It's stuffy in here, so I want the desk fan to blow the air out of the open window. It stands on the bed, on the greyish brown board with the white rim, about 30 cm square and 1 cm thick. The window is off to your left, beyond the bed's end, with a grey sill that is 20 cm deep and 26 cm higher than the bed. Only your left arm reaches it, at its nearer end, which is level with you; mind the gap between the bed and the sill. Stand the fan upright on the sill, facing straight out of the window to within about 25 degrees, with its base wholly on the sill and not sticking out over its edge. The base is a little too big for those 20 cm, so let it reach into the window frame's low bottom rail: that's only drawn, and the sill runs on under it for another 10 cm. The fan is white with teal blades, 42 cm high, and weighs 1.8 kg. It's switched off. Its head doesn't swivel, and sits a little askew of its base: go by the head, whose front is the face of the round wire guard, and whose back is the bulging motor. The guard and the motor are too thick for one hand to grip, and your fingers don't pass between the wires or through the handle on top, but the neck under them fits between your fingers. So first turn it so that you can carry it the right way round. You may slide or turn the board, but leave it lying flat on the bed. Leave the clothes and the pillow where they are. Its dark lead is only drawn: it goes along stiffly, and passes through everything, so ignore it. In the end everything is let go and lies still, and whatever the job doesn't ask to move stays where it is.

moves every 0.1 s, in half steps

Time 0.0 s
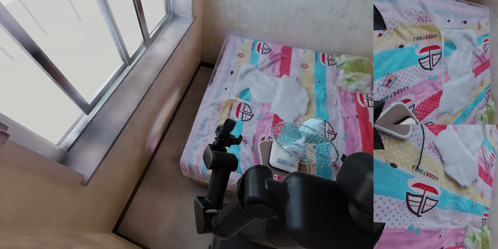C559 R722745344507556582600497494094e668710227 L555718371548559565582496443095e519705256

R491506496502494499500
R482512489503486501500
R468526477504476502500e536482450
R462530471505470501500e544476440
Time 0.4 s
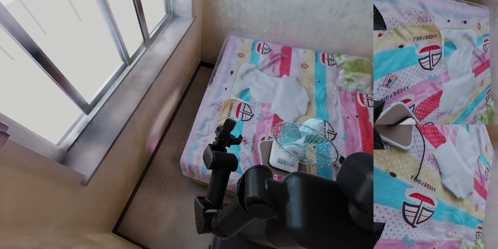C559 R717746343496552585600498506094e672709221 L555718371548559565582496443095e519705256

R457540465503468501500
R451538466504468502500
R453536467504468502500
R456536468504468502500e536482479
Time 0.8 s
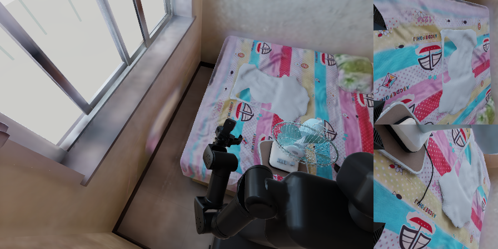C559 R707752337475548584595498530094e677705214 L555718371548559565582496443095e519705256

R455536470505468504500e537484488
R453538467505466504500
R453538470503466505500
R458534471503468505500
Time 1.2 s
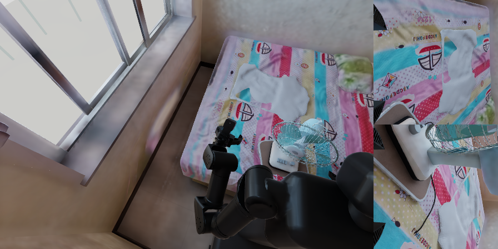C559 R698759331453544577585499552094e683703215 L555718371548559565582496443095e519705256

R457530474505468504500
R461528476503472505500
R475520484502482503500
R481516488501484502500
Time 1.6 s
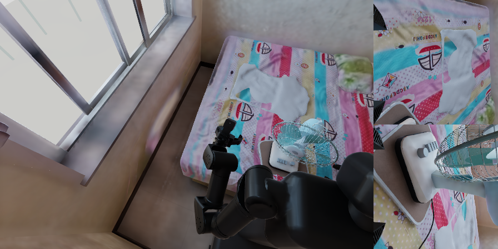C559 R690763326439541568575500567094e686703219 L555718371548559565582496443095e519705256

R480514489502484503500
R483512491502486503500
R485512490501490502500
R487510494501492502500
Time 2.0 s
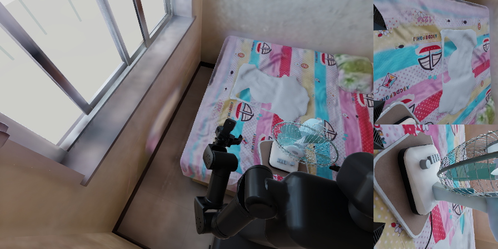C559 R687765324433539563568500573094e687704223 L555718371548559565582496443095e519705256

R490508494501492502500
R491506496501492502500
R490506494501492502500
R488506495501492502500
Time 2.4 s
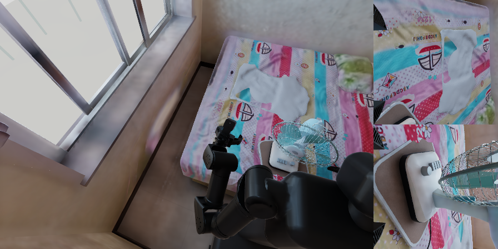C559 R685766323429537559564500577094e688704226 L555718371548559565582496443095e519705256

R492504498
hold
hold
hold
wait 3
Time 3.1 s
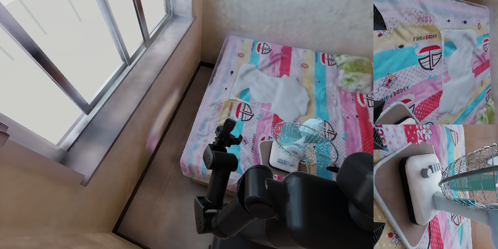C559 R684767323428537558563500578094e688704227 L555718371548559565582496443095e519705256

R492512507500500500460
R486524515499500498460
R476536526497500499460
R471538530498500501460
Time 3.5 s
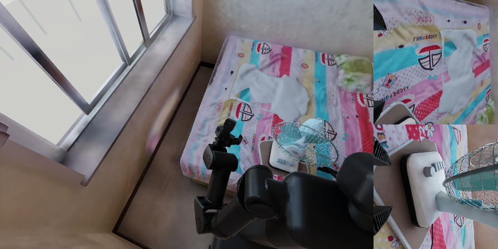C559 R681772326428538558563500578054e686705232 L555718371548559565582496443095e519705256

R465538532500500500460
R462536531500500500460
R462526526498500501465
R465518523498500501479
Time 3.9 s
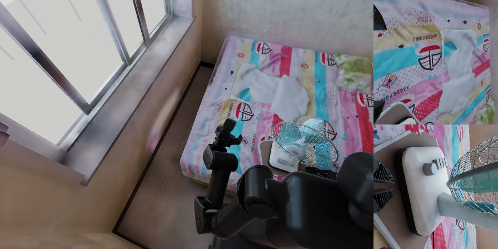C559 R673778332428538558563501578004e684707240 L555718371548559565582496443095e519705256

R470512515500500500492
R472508511
R472504504
R470500501
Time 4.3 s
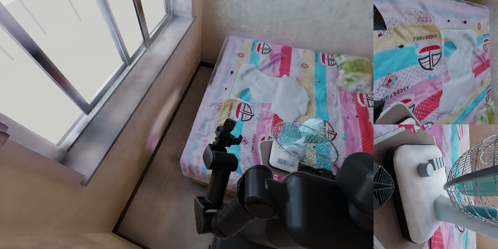C559 R667779334428537558563501578000e681708240 L555718371548559565582496443095e519705256

R469502495
R470502492500504500500e497502463
R470502487500508500500e495500452
R463504480499506498500
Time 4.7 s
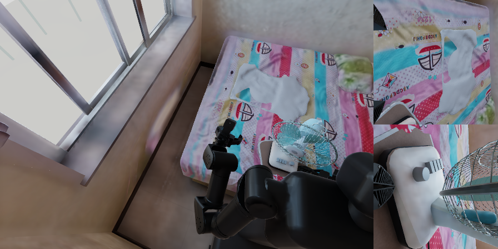C559 R663779334431537562567500575000e679708234 L555718371548559565582496443095e519705256

R456504479498506501500
R454504480498506501500
R452504484498508501500
R453504486498510501500
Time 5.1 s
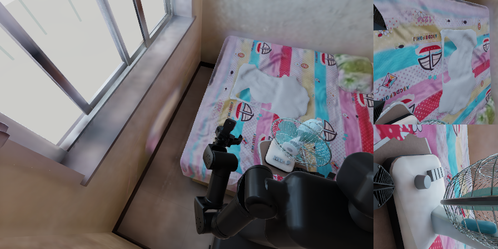C559 R655779332435537566571500570000e675709226 L555718371548559565582496443095e519705256

R449504488498510501500e487496461
R455504489498508501500e496494465
R465504488
R471504489498502501500
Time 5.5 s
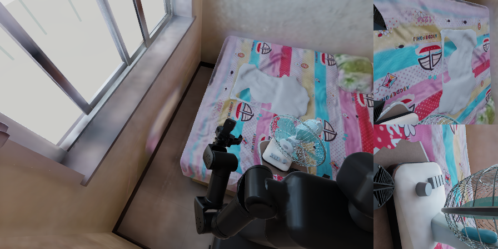C559 R649779331439537570575500566000e673708220 L555718371548559565582496443095e519705256

R474502494499506498500
R472502495
R476502495498502501500e508496491
R479502496e514494492
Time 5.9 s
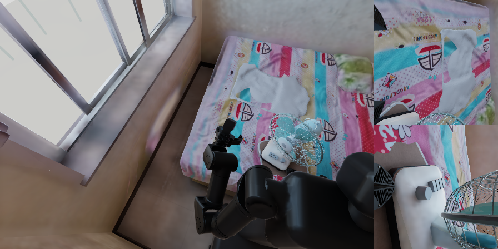C559 R645779330441538572577500563000e671708218 L555718371548559565582496443095e519705256

R478504494500502500500
R480502498
R484502496498502501500
R491500496
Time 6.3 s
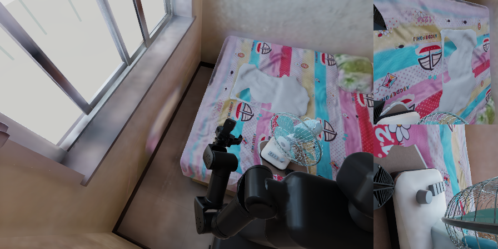C559 R642779330442537573578501562000e671708217 L555718371548559565582496443095e519705256

R494500497e510496497
R496502498e511498498
hold
hold
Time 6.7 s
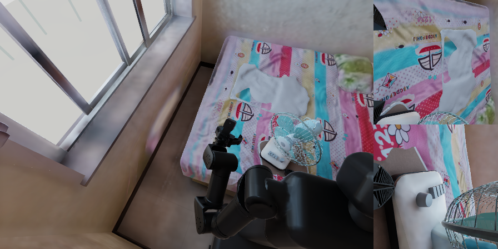C559 R641779330442538572578501562000e672707217 L555718371548559565582496443095e519705256

hold
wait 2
R509490492
R516482484
R533466477500500500528
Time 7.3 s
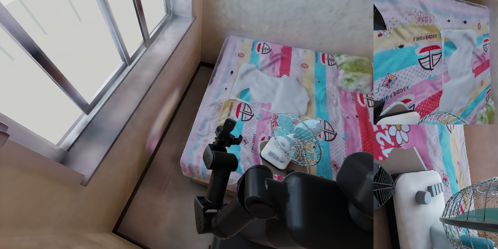C559 R644777328442538572578501562002e674706214 L555718371548559565582496443095e519705256

R544454477500500500528
R553452504504498502540
R553458527505496504540
R549466550506496506540
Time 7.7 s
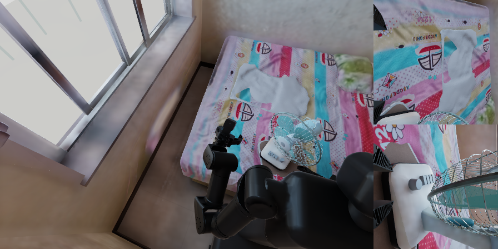C559 R653768330439535572577502564049e679704213 L555718371548559565582496443095e519705256

R545474557506494506540
R527484540505496504539
R523488544505498504527
R521492548504496507515
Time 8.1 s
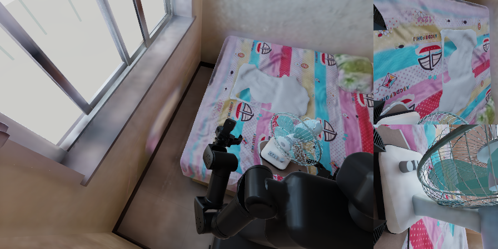C559 R659765339436530571575504566092e682706222 L555718371548559565582496443095e519705256

R520488546505496504505
R512492537504496502500
R507496533503496505500
R507496533503498505500
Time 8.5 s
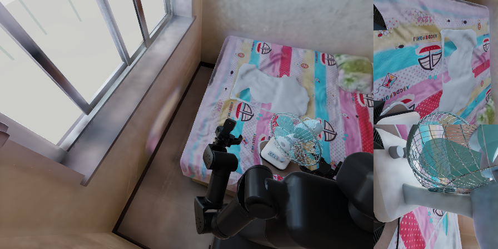C559 R662763346433526570573504568095e683707232 L555718371548559565582496443095e519705256

R507498528
R503498521502498503500
R503496517
R504500514
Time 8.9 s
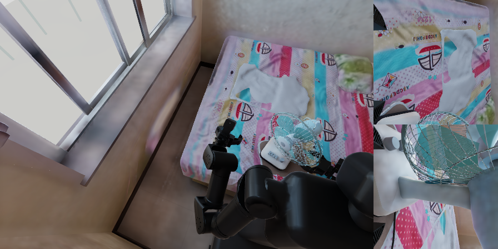C559 R663763350432524569572504569095e683707238 L555718371548559565582496443095e519705256

R502498515501498502500
R499498514
R502498515
R500498507
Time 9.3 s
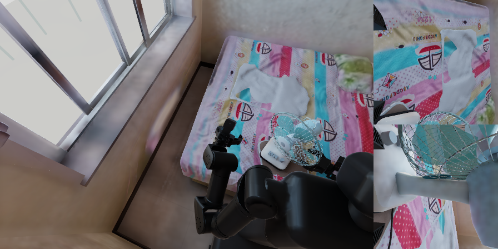C559 R664763353432524569572505570095e683707241 L555718371548559565582496443095e519705256

hold
hold
hold
R485504513502496503494
R471508526504494502494
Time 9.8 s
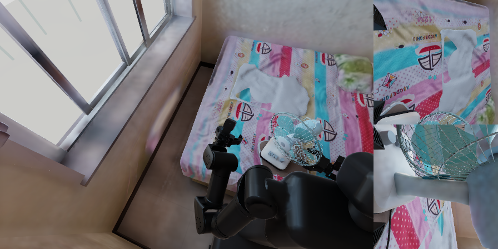C559 R662763355430522568570505571093e682707245 L555718371548559565582496443095e519705256

R457512541504496502495
R450514545504494502500
R450514545
R460512539
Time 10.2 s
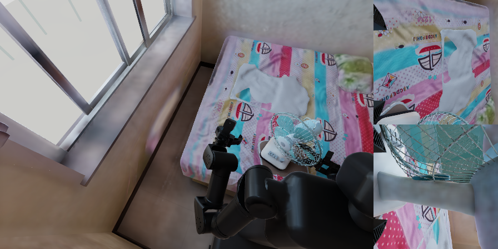C559 R652765363428520566568504573089e677706258 L555718371548559565582496443095e519705256

R469510530500498500500
R484506516e501486538
R487504514
R485512511
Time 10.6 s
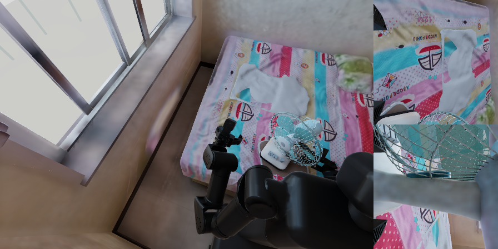C559 R648767367427519566567504574089e676704266 L555718371548559565582496443095e519705256

R482508513
R486504512
R490504510
R492502509e491482537
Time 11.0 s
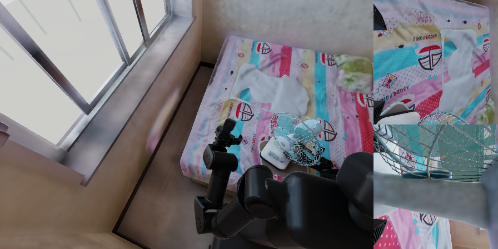C559 R646767369427520565567504574089e673702272 L555718371548559565582496443095e519705256

R493504508500498500500e494486529
R487514501497492495500
R490510506
R492502507503498501460
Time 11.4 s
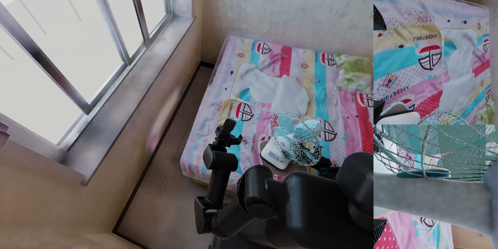C559 R643768371427521565567504574087e672699276 L555718371548559565582496443095e519705256

R499502503503500501460
R504502502503500501460
R500502500501498502460
R500502500501498502460
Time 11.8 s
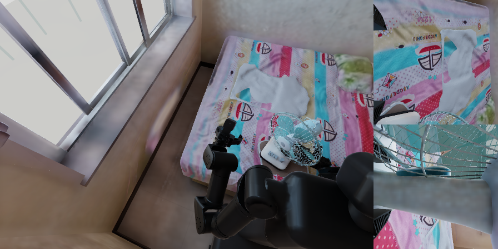C559 R644768371427521565567504574066e672699276 L555718371548559565582496443095e519705256

R500502500503498501460
R500502500503498501460
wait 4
R504500500500506500490
R509502499502510499490
R515502498502522499490
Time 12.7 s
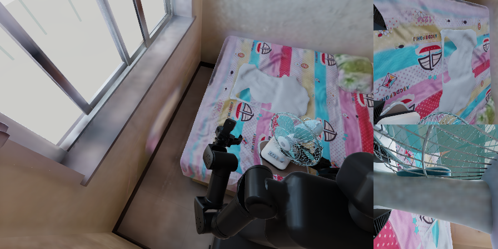C559 R644768371429520568569504572066e672699277 L555718371548559565582496443095e519705256

R520502498499530498490e552544371
R522502499497540499490e566554330
R530500499494550506460e578576278
R500500500500500500460
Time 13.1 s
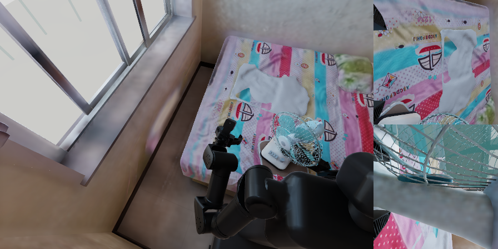C559 R645768371434521572573497568069e670695284 L555718371548559565582496443095e519705256

R500500500500500500460
R497508499
R497506499
R497506499
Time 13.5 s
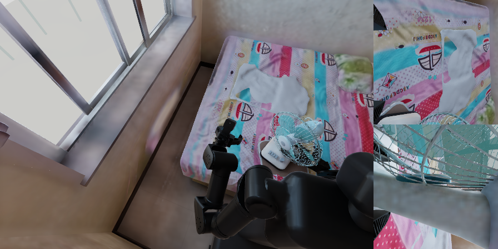C559 R645768371435521573574497567069e669695284 L555718371548559565582496443095e519705256

R497504499
R497504499
R497504499499500498520
R497504499499500498520
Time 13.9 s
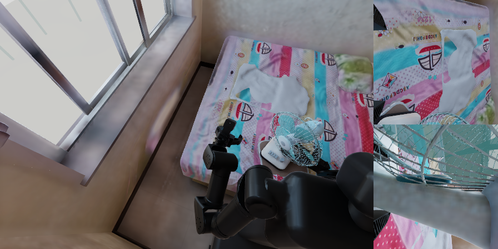C559 R645769371435522572574497568074e669694284 L555718371548559565582496443095e519705256

R497504499500500500518
R504500502500502500509
R505500501
R504498502
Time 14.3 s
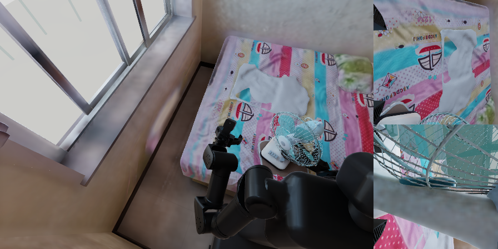C559 R645769371435522572574497567088e669694284 L555718371548559565582496443095e519705256

R499496503
hold
hold
hold
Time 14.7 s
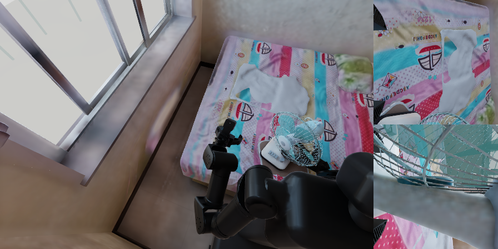C559 R645769371435522573574497567088e669694284 L555718371548559565582496443095e519705256

hold
hold
R501502502e502506492
R504506502e503514482
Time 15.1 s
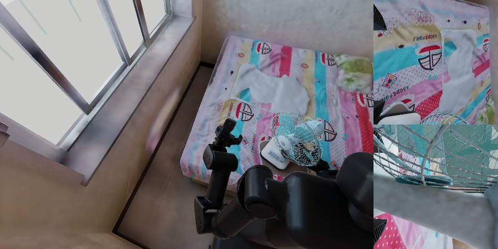C559 R645769372435522573574497567088e670695283 L555718371548559565582496443095e519705256

R506510503499500503500e505522469
R509512504e507528459
R507506505499502503500e504526459
R509506499497502502500e505522460
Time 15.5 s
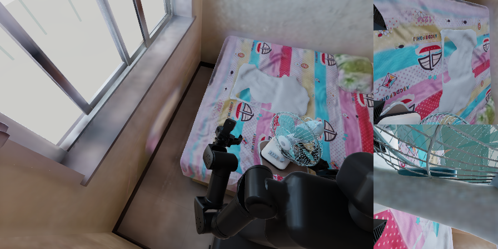C559 R646770373435521573575499567089e670701275 L555718371548559565582496443095e519705256

R507504496495500503500e506526450
R497500490e507534432
R483498482496494500500e503540417
R504486486497504506500e499532429
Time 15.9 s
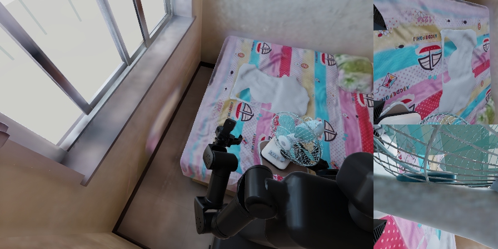C559 R644769372434522572574503567089e671705266 L555718371548559565582496443095e519705256

R507484492e504514459
R500488496e502506480
R500498496e499502494
R502502496
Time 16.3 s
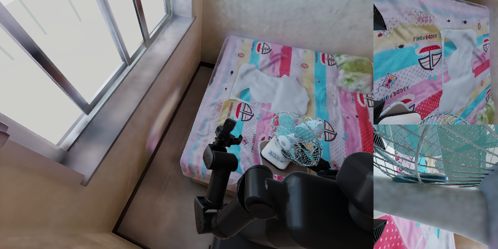C559 R645767371434521572574503567089e672707261 L555718371548559565582496443095e519705256

hold
hold
R503502498
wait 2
R503502501499498503500
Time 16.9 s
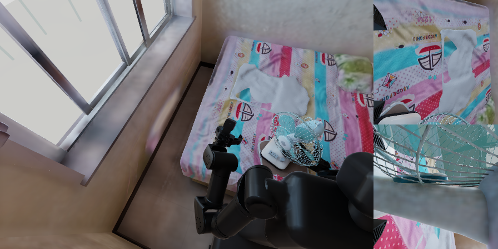C559 R645768370434521572574503567089e672707261 L555718371548559565582496443095e519705256

R506504503
R507500508501500502460
R500498504501500502460
R498498501500500500460
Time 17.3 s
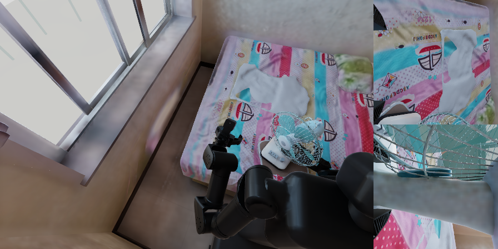C559 R646768371433521572574504567066e672706264 L555718371548559565582496443095e519705256

R498498501500498500460
R498498501501498502460
R498498501501498502460
R500498500500504500490e506504483
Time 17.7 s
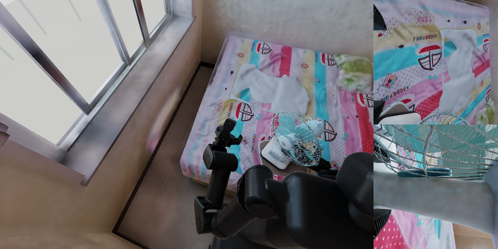C559 R646768371433521572574504567066e672706263 L555718371548559565582496443095e519705256

R503498501500510500490e509510467
R506498499500516500490
R511498498500520500490
R516498495502528499490
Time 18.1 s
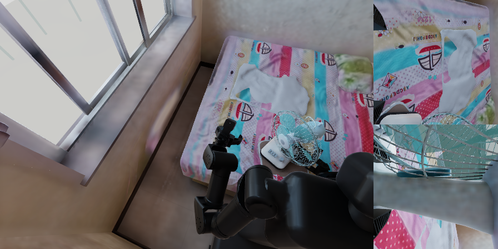C559 R647768371443521579582504558066e672708255 L555718371548559565582496443095e519705256

R521498497502534499490
R522498494501536502490e502510443
R519500493501536502490e504506451
R515500489500532500490
